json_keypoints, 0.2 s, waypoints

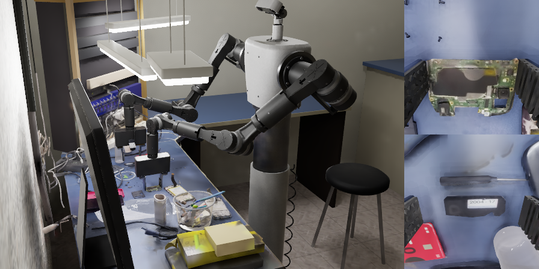R 587 -286 43, 0 0 -100, 100 -1 0, 74. L 553 -13 13, 1 -9 -100, -100 -5 0, 63. Camera 942 1680 875, -32 -88 -34, -94 34 0
{"right": {"points": [586.6, -286.4, 163.4, 539.8, -285.7, 43.2, 634.2, -286.2, 43.6]}, "left": {"points": [551.9, -2.4, 132.7, 511.3, -15.4, 13.1, 594.4, -11.1, 13.4]}}

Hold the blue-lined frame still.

{"right": {"points": [586.6, -286.7, 163.2, 540.5, -285.7, 42.9, 634.4, -286.2, 43.5]}, "left": {"points": [536.6, 13.2, 172.8, 501.3, 1.0, 53.2, 573.6, 4.9, 53.3]}}
